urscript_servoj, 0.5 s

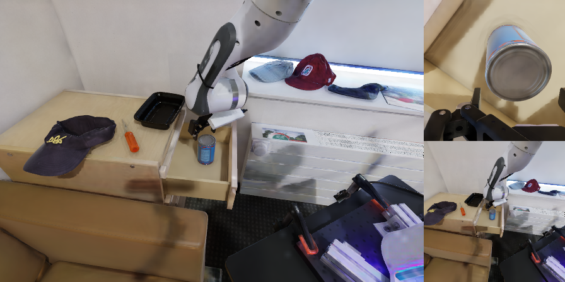R joints 19 58 -5 -98 18 165 -14, 653 147 -65, 14 4 -99, -21 98 1, 89. Camera 62 429 478, 66 -36 -66, -43 -90 6
servoj([0.3290, 1.0135, -0.0871, -1.7158, 0.3214, 2.8749, -0.2513])
rq_move(0)

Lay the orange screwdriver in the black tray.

servoj([0.4989, 0.6828, -0.1982, -1.8731, 0.2519, 2.6534, -0.0552])
